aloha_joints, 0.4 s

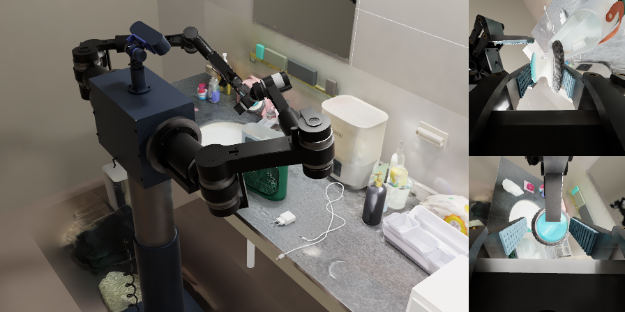R joints 11 56 -102 83 38 -20, 462 79 386, 46 71 -53, 83 -13 54, 67. L joints -1 27 -93 34 -56 16, 480 108 378, 15 -88 -45, 54 46 -70, 44. Camera -590 -1270 1310, 49 67 -56, 81 -59 0
[-0.021, 0.466, -1.616, 0.587, -0.982, 0.282, 0.52, 0.196, 0.985, -1.784, 1.456, 0.664, -0.345, 0.80]

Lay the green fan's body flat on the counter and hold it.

[-0.013, 0.394, -1.642, 0.605, -0.986, 0.220, 0.40, 0.249, 0.846, -1.882, 1.514, 0.734, -0.237, 0.81]
